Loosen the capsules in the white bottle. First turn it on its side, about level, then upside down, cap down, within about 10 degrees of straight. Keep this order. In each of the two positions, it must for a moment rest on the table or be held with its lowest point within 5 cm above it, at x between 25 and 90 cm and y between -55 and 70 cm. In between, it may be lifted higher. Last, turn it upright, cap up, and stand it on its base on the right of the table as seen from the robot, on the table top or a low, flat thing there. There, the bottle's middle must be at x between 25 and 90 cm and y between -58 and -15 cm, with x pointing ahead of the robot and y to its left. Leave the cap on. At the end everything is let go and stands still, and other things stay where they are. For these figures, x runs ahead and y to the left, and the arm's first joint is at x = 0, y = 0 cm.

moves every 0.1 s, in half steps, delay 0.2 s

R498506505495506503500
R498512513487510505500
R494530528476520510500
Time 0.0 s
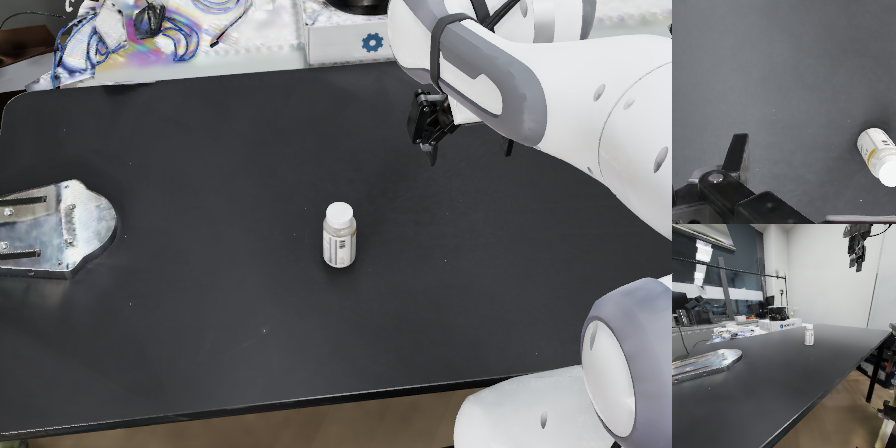C551 R538704438500600497402499480087e563620324

R492542545465530514500
R490556562458534515500
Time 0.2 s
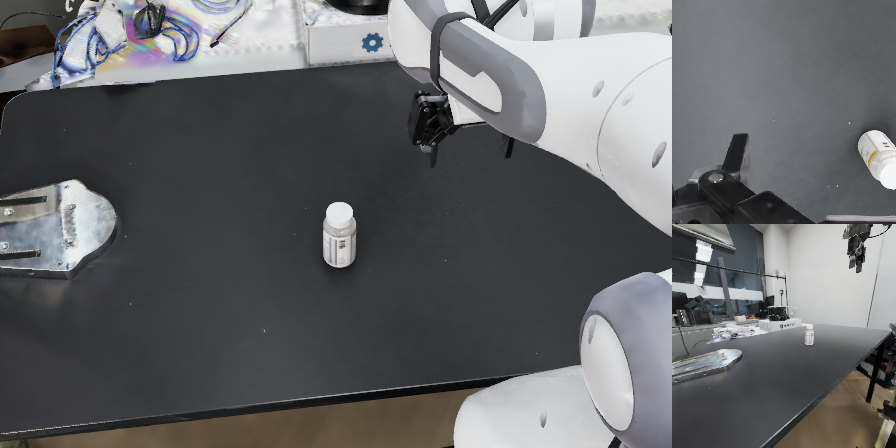C551 R538705439498600494402497482087e563619327

R488564572456536514500
R488550563463528511500
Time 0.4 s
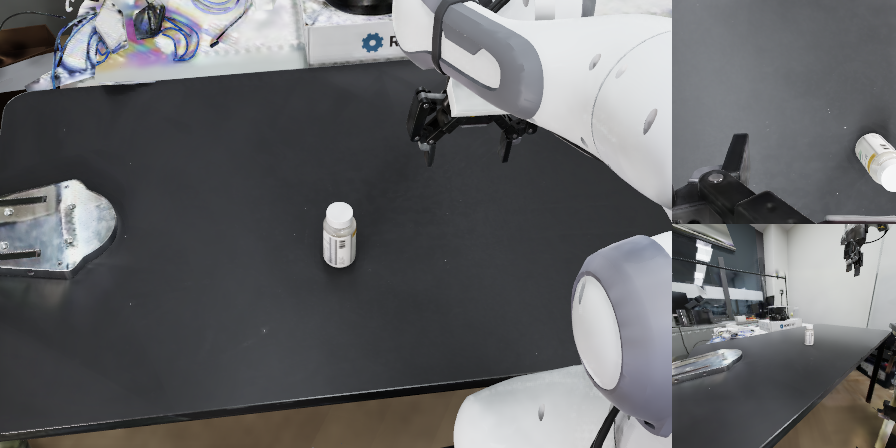C551 R537709442494599487401492490087e562617335

R485552562463528511500
R483550563461528512500
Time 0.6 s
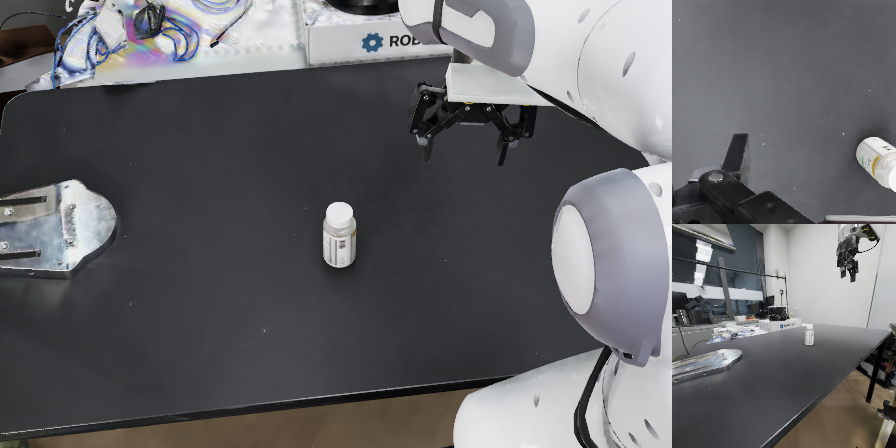C551 R537716448488597477401488499087e559616349

R486536550467526511500
R487542557465526511500
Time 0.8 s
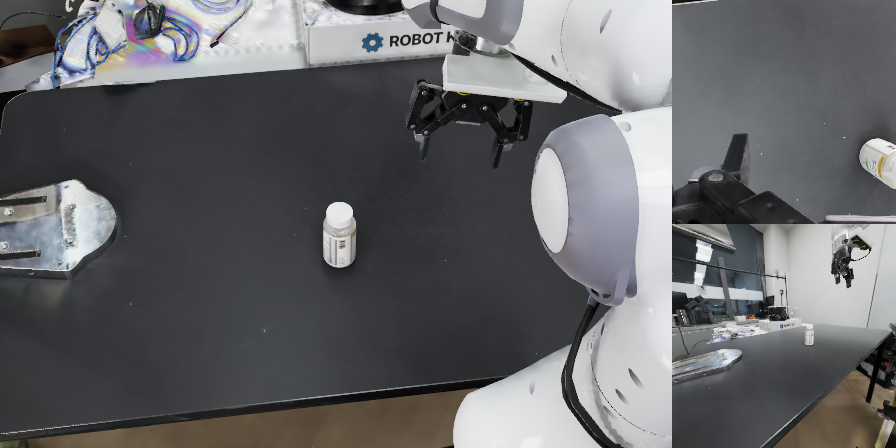C551 R536720451484594471401485506087e558616358

R484548560464530512500
R486538550467526511500
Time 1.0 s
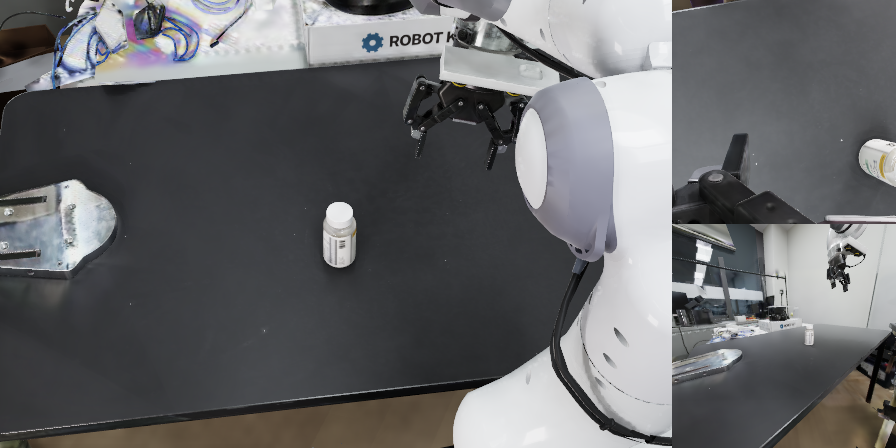C551 R535723454481592467402484511087e557617365

R485546558465526511500
R483552561462528513500
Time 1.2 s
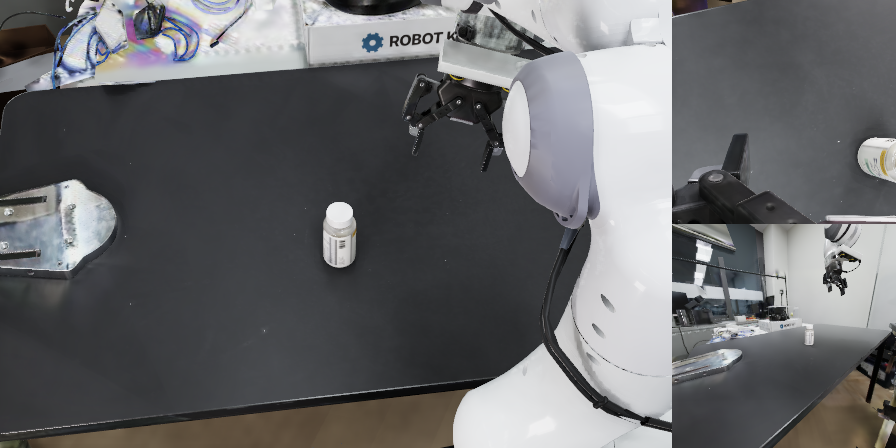C551 R534728458475588460404481520087e556619375

R482542552467524511500
R482550557465526511500
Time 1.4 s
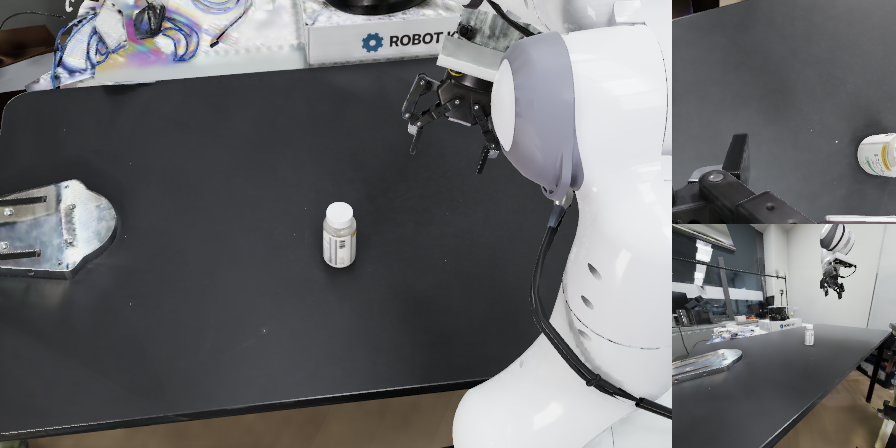C551 R533731460471585457405480525087e555622381

R482556559463528511500
R481542551467524511500
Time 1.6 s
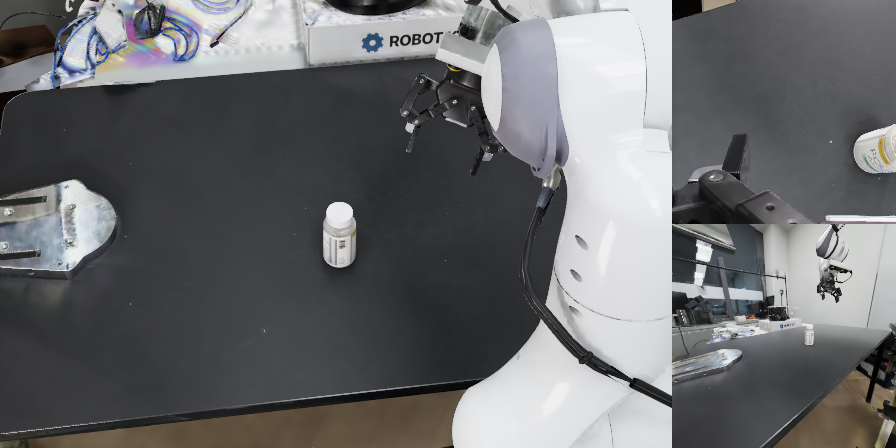C551 R532736465465580452408480534087e555626391

R482550555465526511500
R480556556464528512500
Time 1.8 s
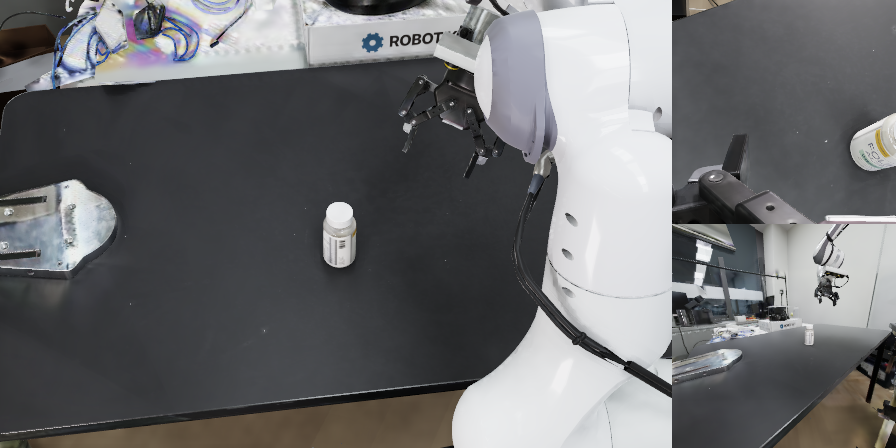C551 R531739467461577449410480539087e555630396

R480544549467524511500
R479552550465524511500
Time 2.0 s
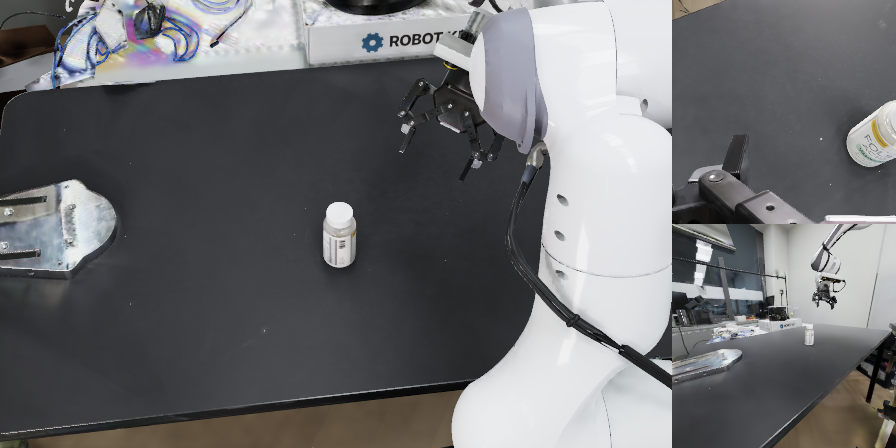C551 R530744470456572447413480546087e555635403

R472558551461526512500
R476546544467524511500
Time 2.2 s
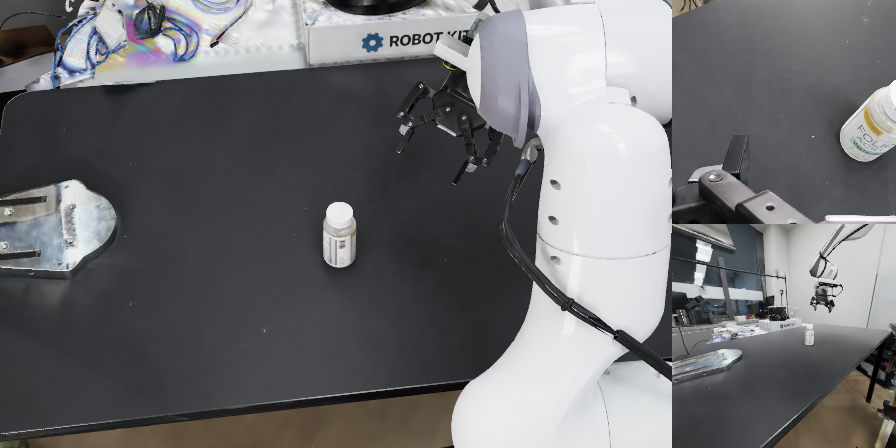C551 R529748473451567444416481552087e556641409

R471556543465524511500
R467560540464526512500
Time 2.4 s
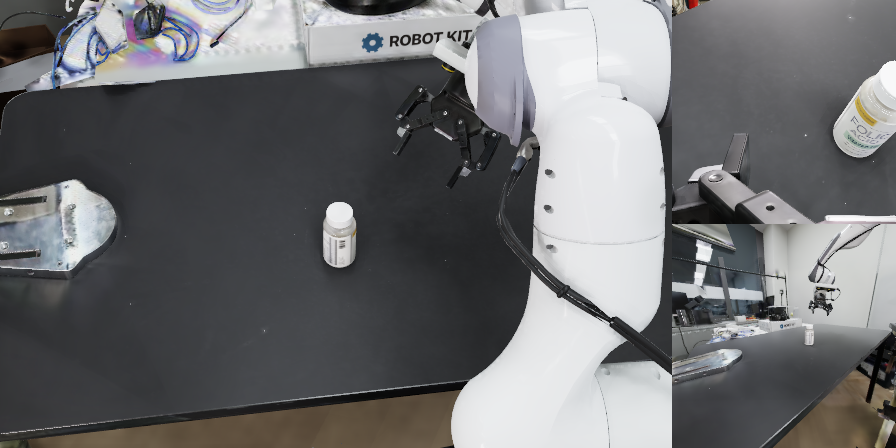C551 R527754476444560443421484559087e557648415

R469548535468524512500
R469546528468522512500
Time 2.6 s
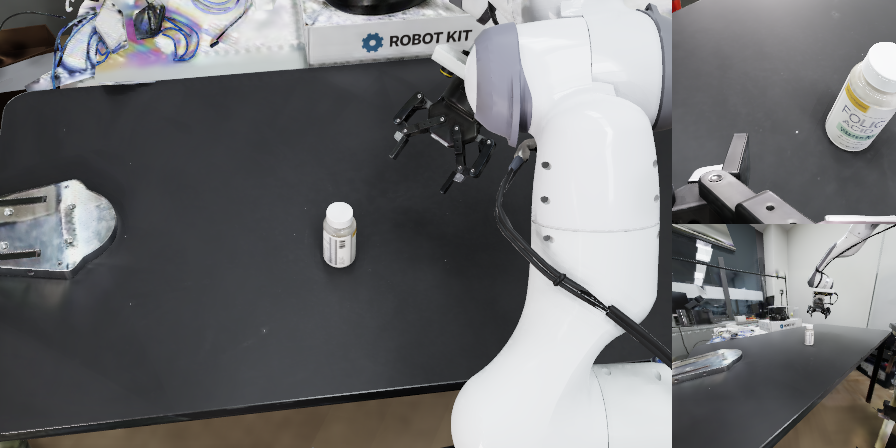C551 R525759478439555442425486565087e558654420

R470540520470520511500
R470532516472518510500
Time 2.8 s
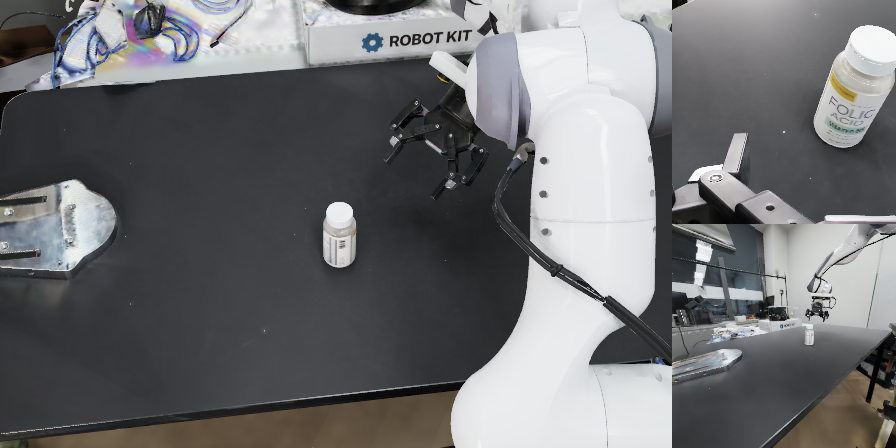C551 R523763480435549442429488569087e559660423

R473526512475516509500
R479518511479514507500
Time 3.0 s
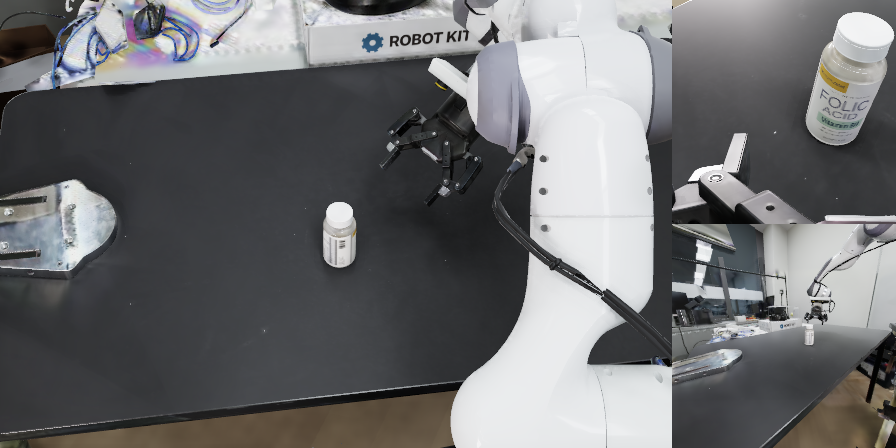C551 R521766480432546442431490572087e560663424

R481510508480512506500
R484504504480512506500
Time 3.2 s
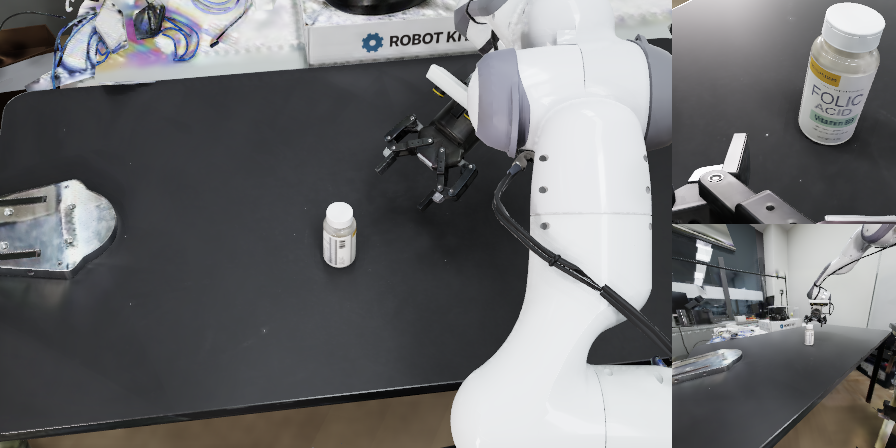C551 R519769480430543443434492575087e561666426

R483502502479512507500
R485502501480514509500
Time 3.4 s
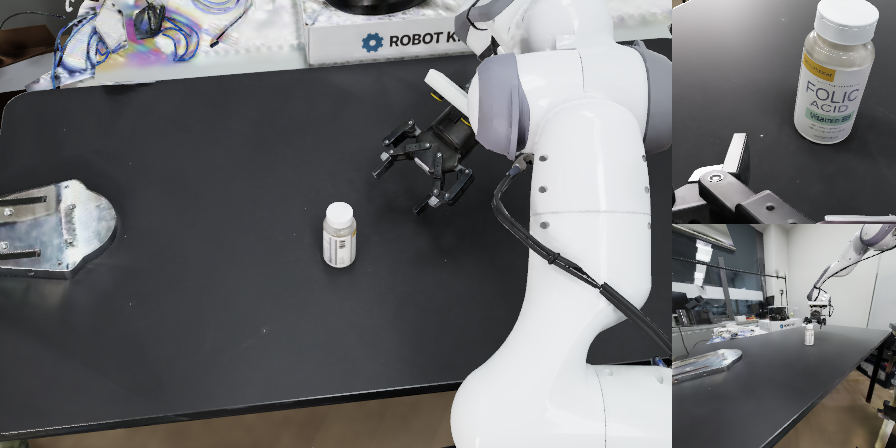C551 R518770480428540443436493576087e561668427

R485502501480514509500
R487502500481512508500
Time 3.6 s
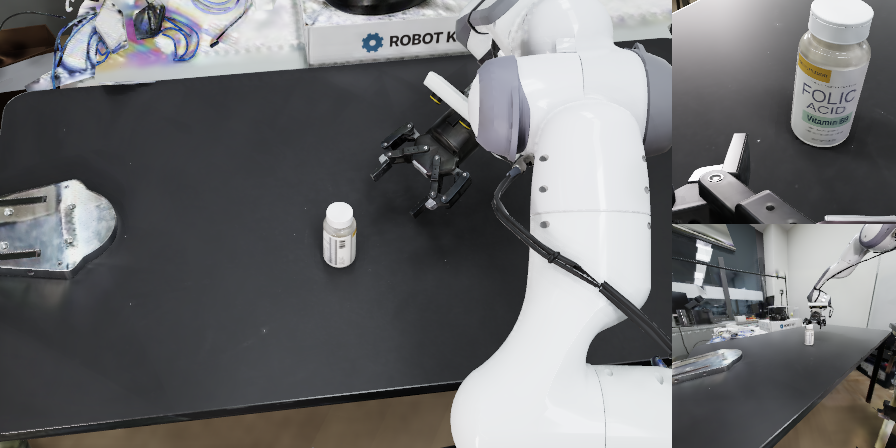C551 R517771480426537444438496579087e562670427

R491496500485510506500
R494492501487506505500
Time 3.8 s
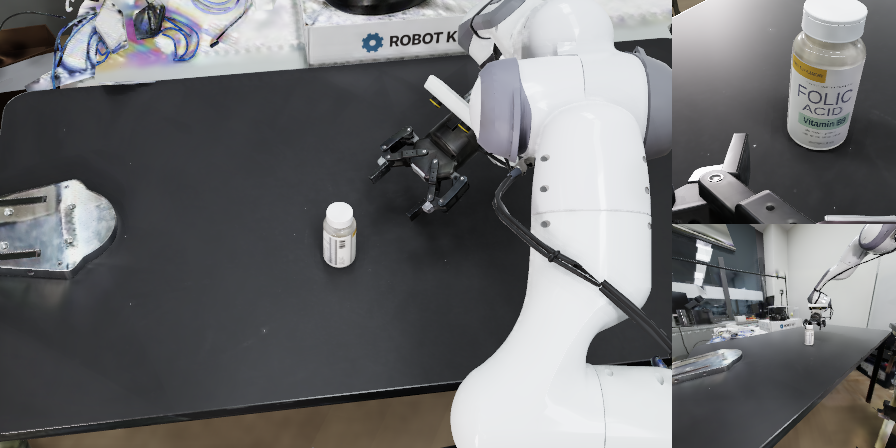C551 R516772480424535445440497580087e562671427

R495488503488504504500
R496486505490504503500
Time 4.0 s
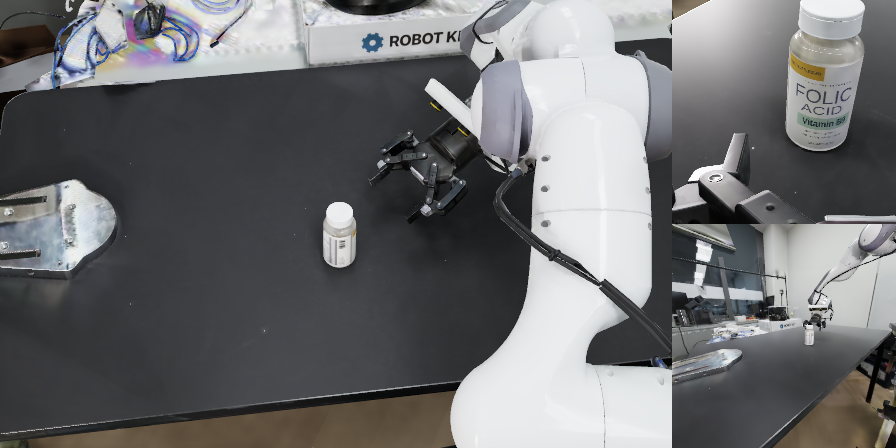C551 R516773480424534445441497581087e562672428

R496486505492504502500
R497488504492504502500
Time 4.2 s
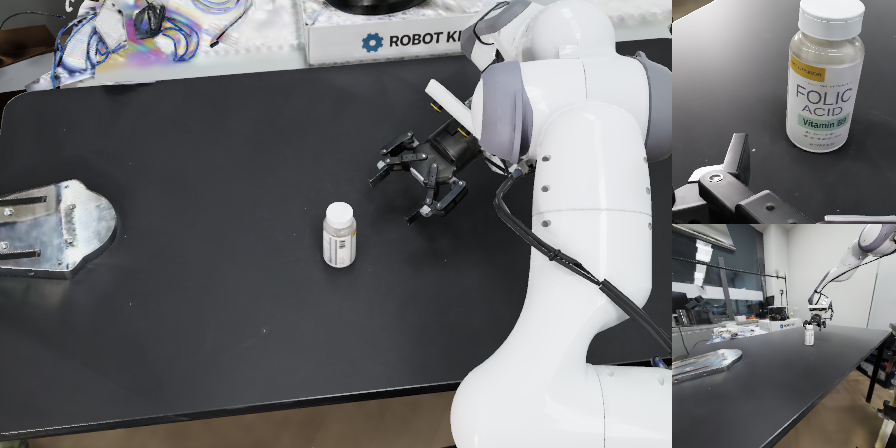C551 R516773480423533445441498581087e562672428

R499490503492502502500
R499494503
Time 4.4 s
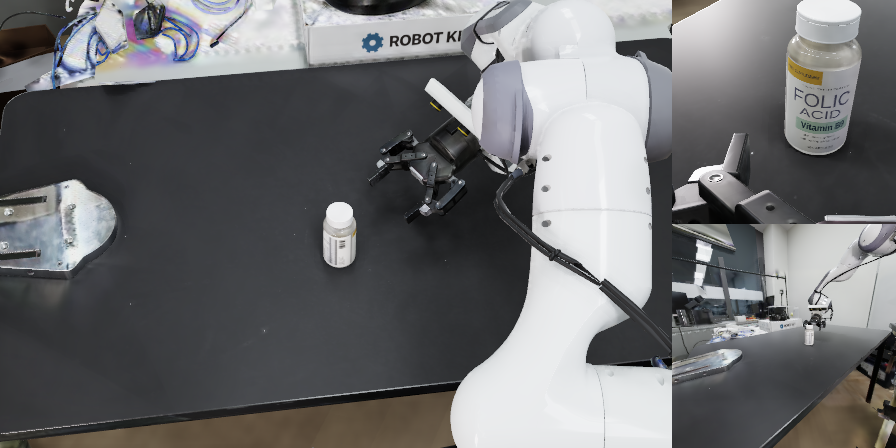C551 R516772480423532445442499581087e563672428

hold
hold
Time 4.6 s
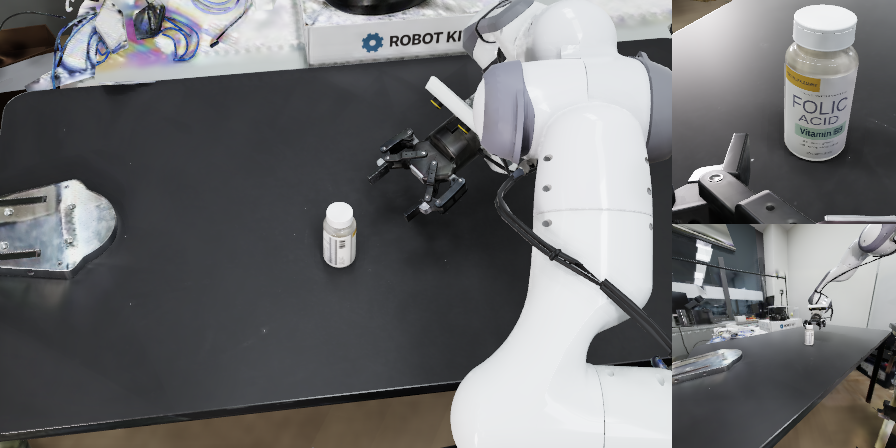C551 R516771480422531445442500582087e563672428

hold
hold
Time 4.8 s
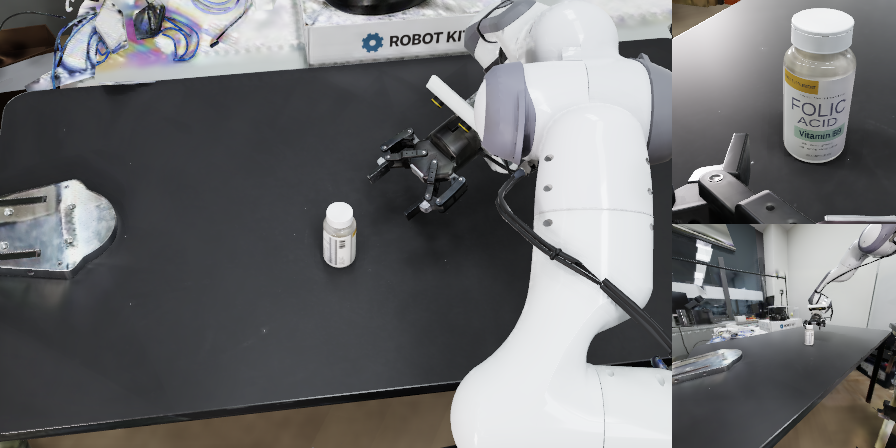C551 R516771480422530445442500582087e563673428

hold
hold
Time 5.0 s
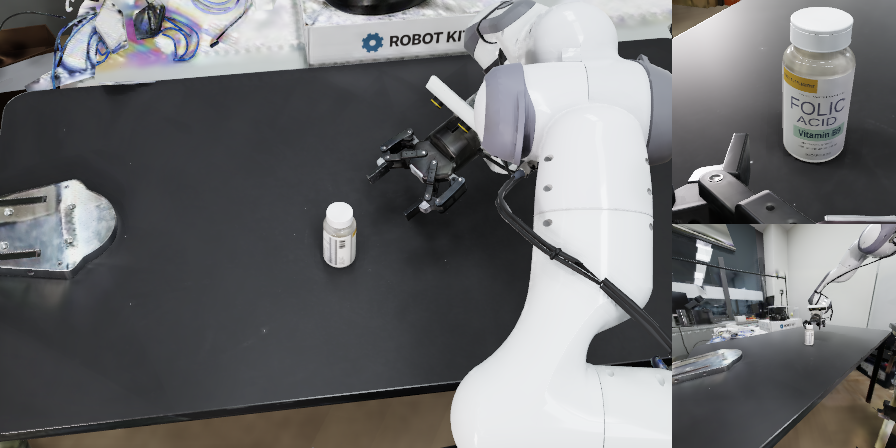C551 R515771480422530445442500582087e563673428

hold
R478510480
R457520462
R456520460
R444526450
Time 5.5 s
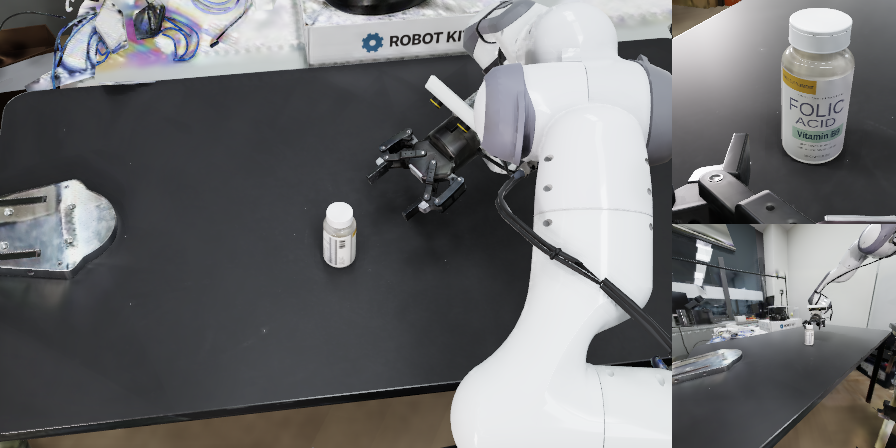C551 R514771479422529444442501581087e563673428

R437522445505502497500
R439518444507502496500
